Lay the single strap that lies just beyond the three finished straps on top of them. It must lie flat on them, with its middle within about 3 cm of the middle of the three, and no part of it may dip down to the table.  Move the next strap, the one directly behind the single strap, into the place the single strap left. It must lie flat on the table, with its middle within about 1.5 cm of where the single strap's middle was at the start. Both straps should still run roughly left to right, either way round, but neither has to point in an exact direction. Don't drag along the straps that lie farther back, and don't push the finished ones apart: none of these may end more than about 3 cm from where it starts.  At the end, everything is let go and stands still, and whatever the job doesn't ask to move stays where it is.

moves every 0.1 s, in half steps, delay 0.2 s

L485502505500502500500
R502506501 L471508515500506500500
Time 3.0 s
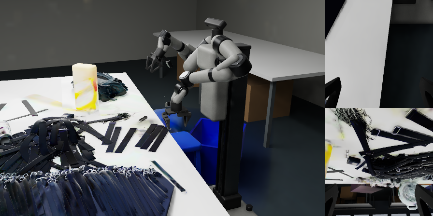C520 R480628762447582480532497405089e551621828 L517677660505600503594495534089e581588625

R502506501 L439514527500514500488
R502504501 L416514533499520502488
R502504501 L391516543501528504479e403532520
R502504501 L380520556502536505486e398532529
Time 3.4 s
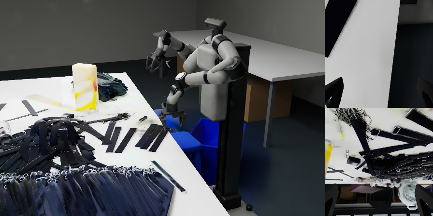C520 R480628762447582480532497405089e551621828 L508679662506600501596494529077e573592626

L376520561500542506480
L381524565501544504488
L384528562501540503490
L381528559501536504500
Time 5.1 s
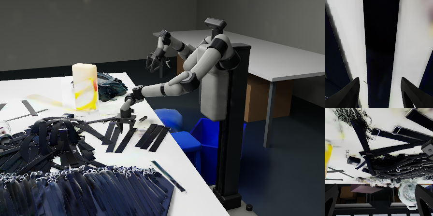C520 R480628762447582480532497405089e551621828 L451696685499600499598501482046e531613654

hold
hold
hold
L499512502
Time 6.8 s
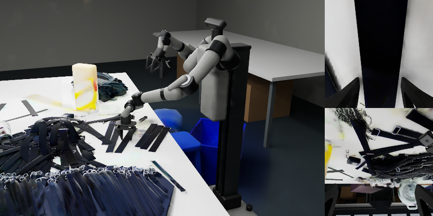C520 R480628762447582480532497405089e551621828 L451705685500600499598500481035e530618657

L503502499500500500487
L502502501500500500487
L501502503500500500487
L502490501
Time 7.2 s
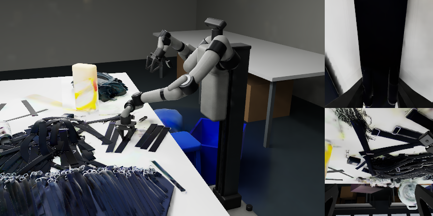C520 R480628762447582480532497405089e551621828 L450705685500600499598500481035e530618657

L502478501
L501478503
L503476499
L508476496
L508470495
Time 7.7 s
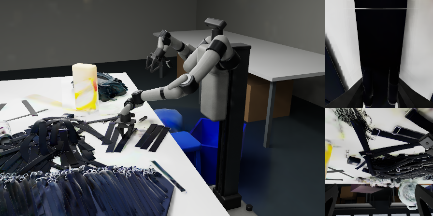C520 R480628762447582480532497405089e551621828 L450702686499600500598501479035e530616656

L505466491497492501490
L503478491498492499490
L505480491498494499490
L509476493498494499490
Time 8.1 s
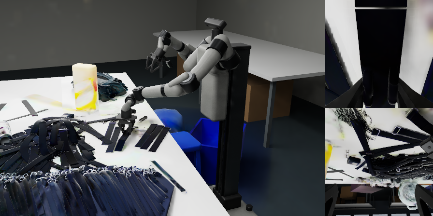C520 R480628762447582480532497405089e551621828 L451696687499600500598501478035e531614653

L508474495498492499490
L505486493498492499490
L505496493498494499490
L505500491498494499490
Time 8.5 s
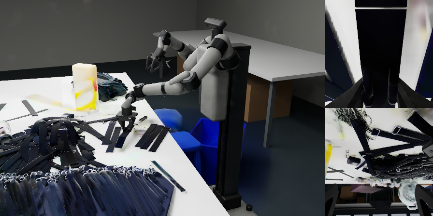C520 R480628762447582480532497405089e551621828 L452693687499600500598501478035e532612652

L505500493498494499490
L502500494498494499490
L501498496498494499490
hold
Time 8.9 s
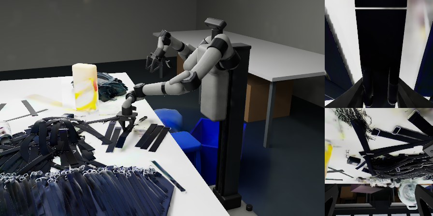C520 R480628762447582480532497405089e551621828 L452693686499600500598501479035e532612652

hold
hold
hold
hold
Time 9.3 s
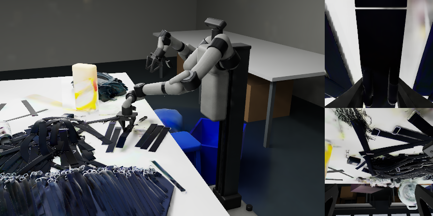C520 R480628762447582480532497405089e551621828 L452693686499600499598501481035e532612652

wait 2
L516500504
L533498508
L559498513500502500490
L576496513
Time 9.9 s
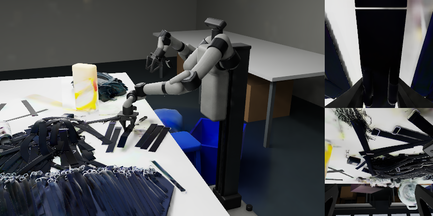C520 R480628762447582480532497405089e551621828 L456692688500600500598500480035e534611650

L591496518502502501490
L598496518501504503490
L588506515
L576514513
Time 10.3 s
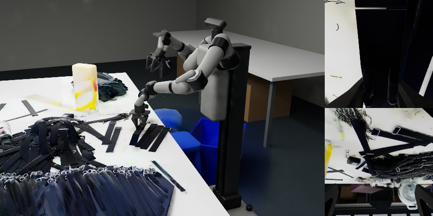C520 R480628762447582480532497405089e551621828 L474692693500600500597500478035e540609643

L542532507
L520550503
L501552496
L499546497
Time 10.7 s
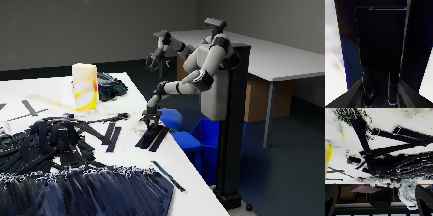C520 R480628762447582480532497405089e551621828 L485697695500600500597500478035e544610640

L494526500
L496516501
L495508502499502502514
L494508500499502502512
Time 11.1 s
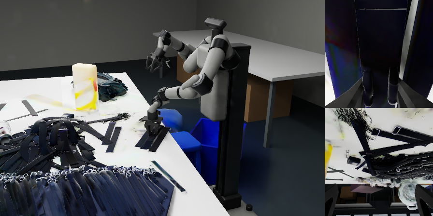C520 R480628762447582480532497405089e551621828 L486703695500600500598500479035e544613641

L494506500499502502510
L494506498
L496504501
L496504499
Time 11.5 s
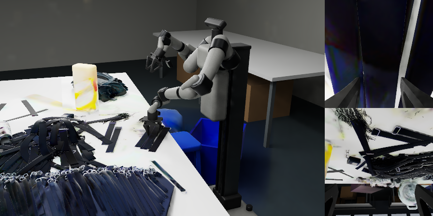C520 R480628762447582480532497405089e551621828 L486703695500600499598500479045e544614641

hold
hold
hold
hold
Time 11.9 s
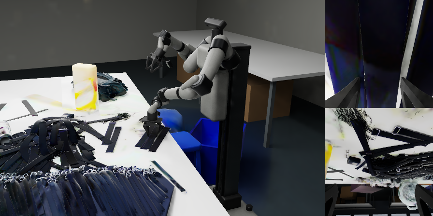C520 R480628762447582480532497405089e551621828 L485704694500600499598500479045e544613641

hold
L499482502
L501464503
L482444504
L464438500501496498500
L421448501500490500500
L390466503500486500500
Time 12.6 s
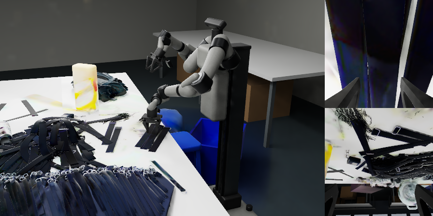C520 R480628762447582480532497405089e551621828 L483696694500600499598500479045e542611642

L376484506503486499500
L376494515503486497500
L381502517503488497500
L391508520503490499500
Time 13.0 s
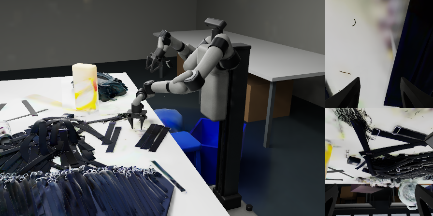C520 R480628762447582480532497405089e551621828 L458692692499600498600501491045e533611652

L412514521503494499500
L429518521
L454520522
L471518521
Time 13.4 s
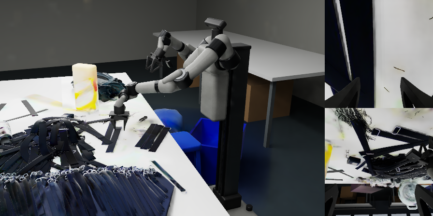C520 R480628762447582480532497405089e551621828 L438695692500600498600500497045e522613669

L486510521
L496502516
L498498512
L499498504
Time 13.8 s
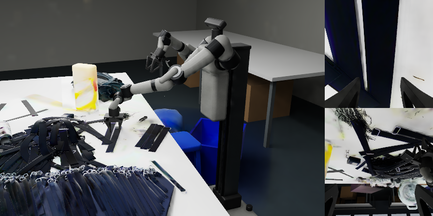C520 R480628762447582480532497405089e551621828 L434697694500600499600500497045e518612680

L501500504
L501498504
L499498504
L499496504
hold
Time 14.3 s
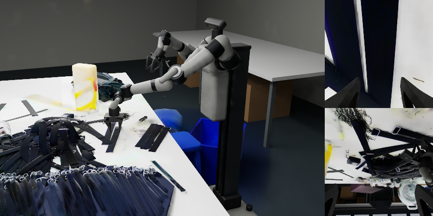C520 R480628762447582480532497405089e551621828 L434697694500600499600500496045e518612680

hold
hold
hold
L501508503
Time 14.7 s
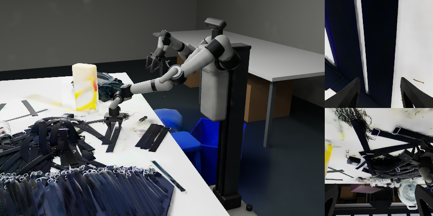C520 R480628762447582480532497405089e551621828 L434697695500600500600500496045e518612680

L504514508
L504516506
L504516506
L503516503
L503516503
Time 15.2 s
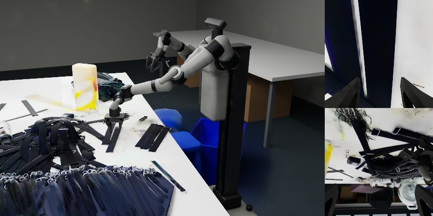C520 R480628762447582480532497405089e551621828 L435699696500600499600500496045e518613681

L502514505
L501514503
L501514503
L504514501
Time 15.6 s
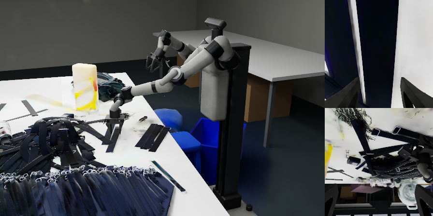C520 R480628762447582480532497405089e551621828 L435701696500600499600500496045e518614682

L503514503
L502512501
L502514501
L504514501
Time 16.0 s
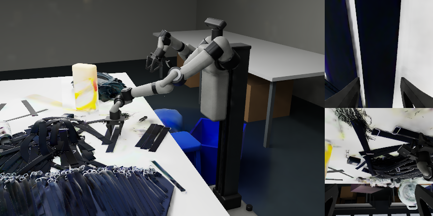C520 R480628762447582480532497405089e551621828 L435703696500600499600500497045e518616683

L506512502
L504508501
L504506501
L503504503501500498476
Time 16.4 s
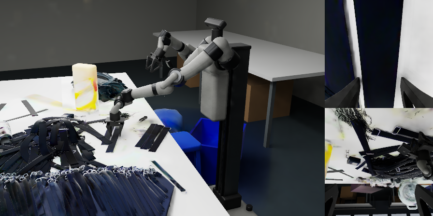C520 R480628762447582480532497405089e551621828 L435705696499600499600501497045e518617684

L503502503501500498476
L503504503501500498487
L504502501500500500488
L504502501500500500488
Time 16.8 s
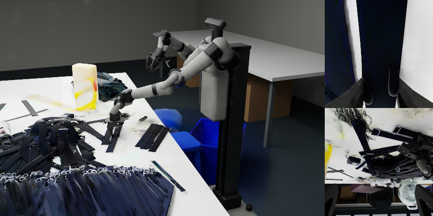C520 R480628762447582480532497405089e551621828 L435705696500600499600500497035e518617684

L501502496
L499496496
L502492494
L501492496
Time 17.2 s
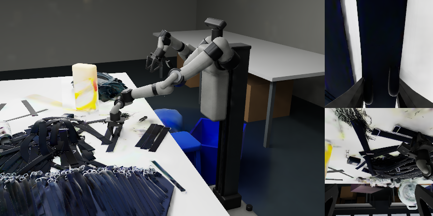C520 R480628762447582480532497405089e551621828 L435705697500600500600500496035e518617684

L495494492
L496498488
L499498491
L498498493
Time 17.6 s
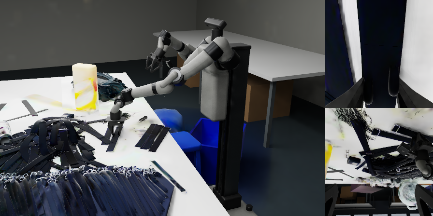C520 R480628762447582480532497405089e551621828 L435704697500600500600500495035e518616684

L496498492
L497498490
L498498495
L499498497
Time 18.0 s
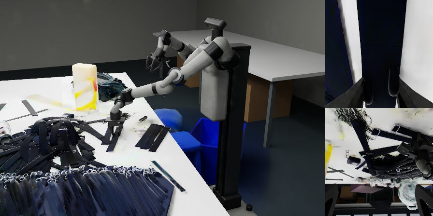C520 R480628762447582480532497405089e551621828 L435704698500600500600500496035e518616684

hold
hold
hold
hold
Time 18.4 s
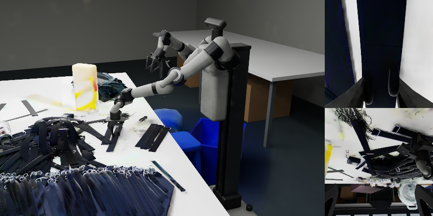C520 R480628762447582480532497405089e551621828 L435704697500600500600500496035e518615683

L507500498
L515500495
L523498489500504500490
L529494485500506500490
L543496481499512502490
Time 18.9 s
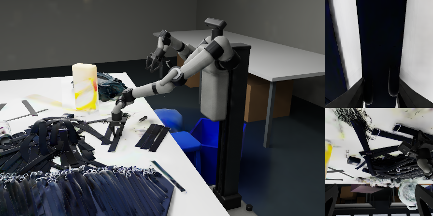C520 R480628762447582480532497405089e551621828 L438705697500600500600500495035e520615679

L552498479499518502490
L551500478500518500490
L542500479498512499490
L529500489500508500490
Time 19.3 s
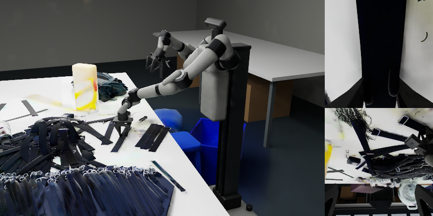C520 R480628762447582480532497405089e551621828 L448705694500600500599500485035e524614666

L522500499
L509498503
L502498505
L500500506500502500524
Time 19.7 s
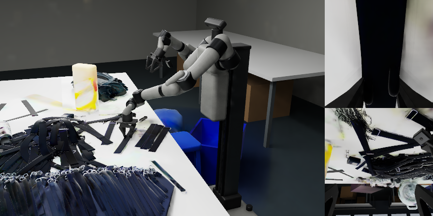C520 R480628762447582480532497405089e551621828 L452705692500600500598500482035e527614661

L500500506500502500524
L500500506502502501517
L501500504
L500500506
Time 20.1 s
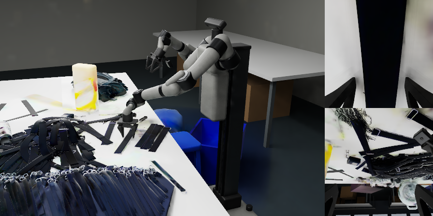C520 R480628762447582480532497405089e551621828 L452705692500600500598500482057e527614660

L500498506
L501498504
hold
hold
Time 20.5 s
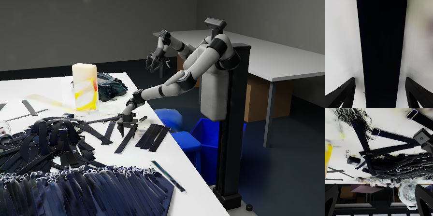C520 R480628762447582480532497405089e551621828 L452705692500600500598500482057e527614660

hold
hold
L500484500
L500466500
L510436491
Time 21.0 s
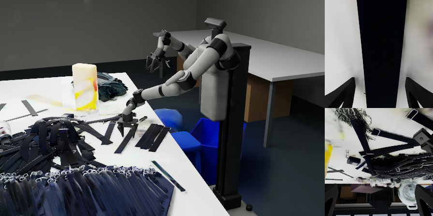C520 R480628762447582480532497405089e551621828 L452704693500600500598500481057e528612659

L523418478
L544420454496496499500
L561432437494494498500
L567456433494494498500
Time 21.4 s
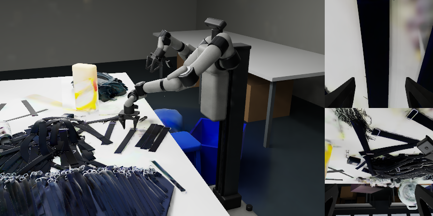C520 R480628762447582480532497405089e551621828 L456689693498600502598502478057e532605652

L560468439496494499500
L544478456498494499500
L529484466
L512494479
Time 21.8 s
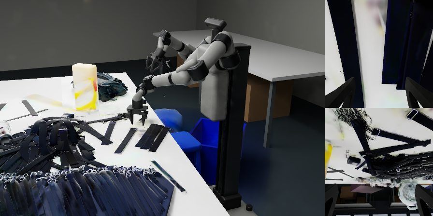C520 R480628762447582480532497405089e551621828 L468682683500600501598500479057e540597642

L505498491
L502502494
L501500496
hold
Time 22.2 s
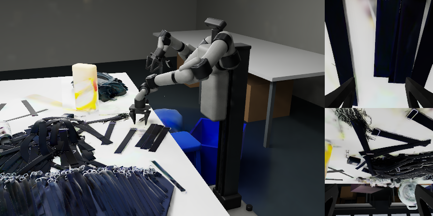C520 R480628762447582480532497405089e551621828 L470681681499600501598501480057e543595640

hold
hold
hold
hold
hold
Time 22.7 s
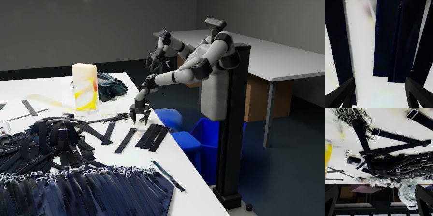C520 R480628762447582480532497405089e551621828 L470681681500600500598500481057e543594640

hold
hold
hold
hold
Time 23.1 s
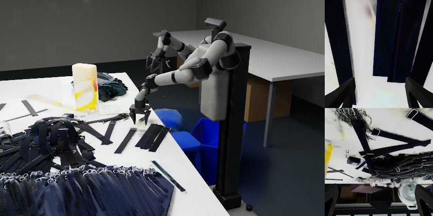C520 R480628762447582480532497405089e551621828 L470681681500600500598500481057e543594640

hold
hold
hold
hold
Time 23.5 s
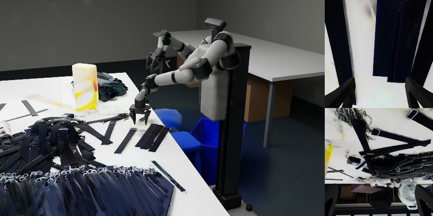C520 R480628762447582480532497405089e551621828 L470681681500600500598500481057e543594640

hold
hold
hold
hold
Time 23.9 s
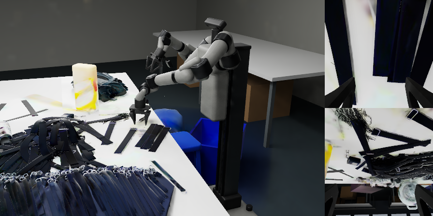C520 R480628762447582480532497405089e551621828 L470681681500600500598500481057e543594640

done
